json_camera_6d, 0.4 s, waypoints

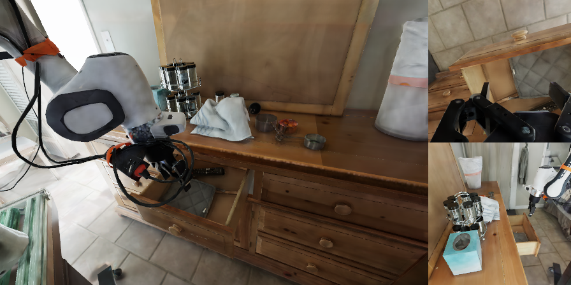R -106 118 499, 23 79 56, -76 -21 61, 88. Camera 342, -7 -84 -53
{"arm": {"position": [-0.106, 0.118, 0.499], "rotation": [-0.606, 0.570, -0.555, -0.761, -0.211, 0.614], "gripper": 0.088}}

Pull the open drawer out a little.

{"arm": {"position": [-0.108, 0.188, 0.596], "rotation": [-0.454, 0.686, -0.568, -0.869, -0.202, 0.451], "gripper": 0.088}}
